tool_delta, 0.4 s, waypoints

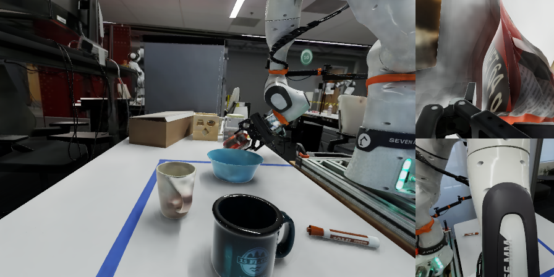R 166 217 943, -64 64 42, -54 -77 35, 89. Camera 258, 1 22 98, 100 -6 0

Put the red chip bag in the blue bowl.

R501500500500500500485
